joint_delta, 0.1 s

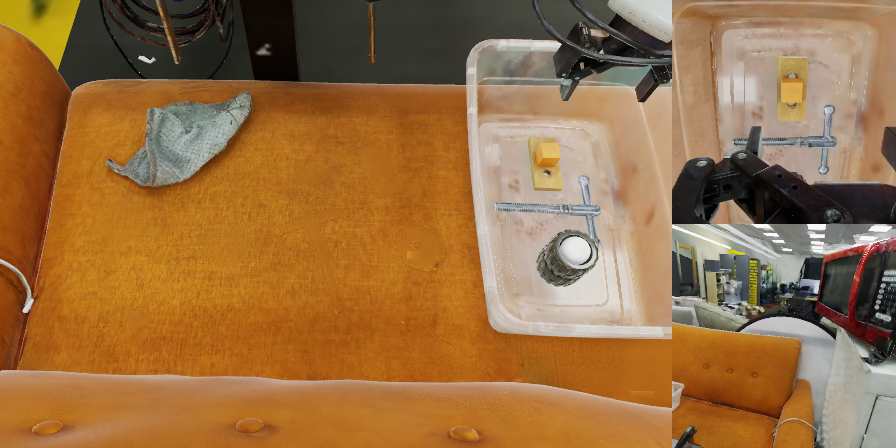R joints 51 57 1 -112 8 167 44, 336 427 174, -5 1 -100, 4 100 0, 87. Camera 769 104 675, -45 0 -89, 0 100 0

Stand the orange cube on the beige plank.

R505465493460499497502499
